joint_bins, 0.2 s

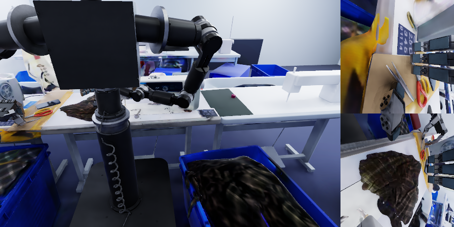R joints 114 -86 -135 -68 9 -10 7, 263 170 127, 1 24 -97, -92 -37 -10, 114, tips -112 -43 143, -160 -172 130, -135 -194 129, -108 -211 121. L joints -41 -30 -46 81 93 -108 23, 254 622 15, 24 -2 -97, 73 66 17, 49, tips -111 65 131, -114 119 134, -89 138 133, -67 158 126. Camera -812 -185 621, 87 -10 -49, -11 -99 0

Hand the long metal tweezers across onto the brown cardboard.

128 128 128 128 128 128 128 254 128 128 128 128 128 128 128 128 128 128 128 128 130 131 128 133 127 126 130 106 128 126 130 129 127 128 129 126 128 129 127 128
